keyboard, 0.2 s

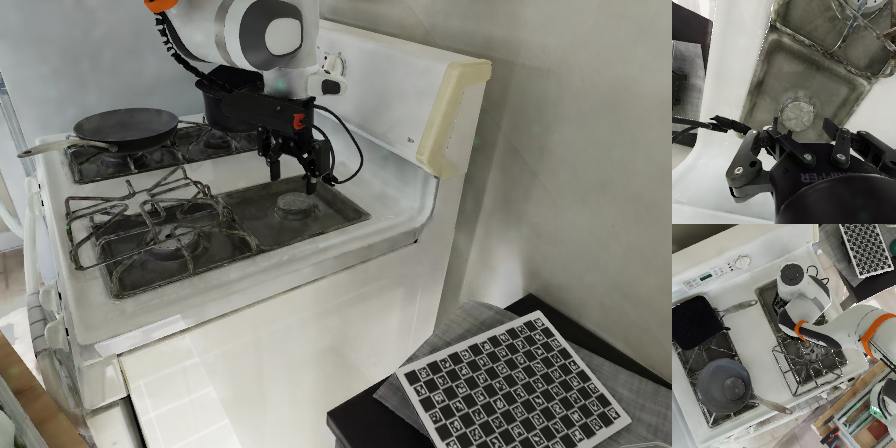R -65 367 715, -1 100 0, -82 0 57, 81. Camera 410, 2 53 85, 100 -4 0

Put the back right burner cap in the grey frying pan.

> f7
